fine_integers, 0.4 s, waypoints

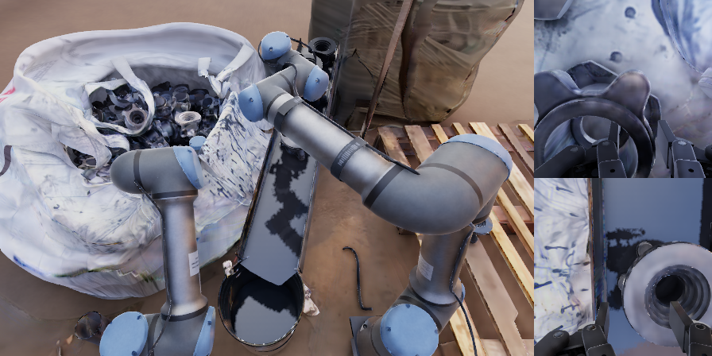R 623 -74 533, 22 -11 -97, -27 -96 5, 53. L 717 273 55, 0 0 -100, 75 66 0, 35. Camera -123 -14 1148, 63 0 -78, -2 -100 -2
62277,-7355,53292,30133,-4004,3550,5344,71665,27287,5474,12893,28616,56,3538

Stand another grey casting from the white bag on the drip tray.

62278,-7358,53283,30141,-4005,3542,5408,71767,27265,5031,12915,28589,67,3571
